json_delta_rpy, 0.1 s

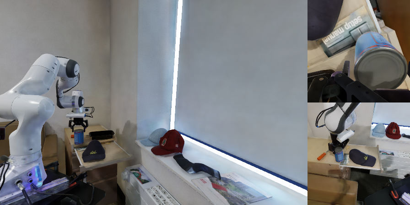R 562 354 99, 0 1 -100, -55 84 1, 86. Camera -386 -816 546, 89 44 -13, 45 -89 3

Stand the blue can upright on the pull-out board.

{"arm": {"position": {"x": 0.3, "y": 0.1, "z": -2.7}, "rotation": {"roll": 0.2, "pitch": -0.1, "yaw": 0.0}}}
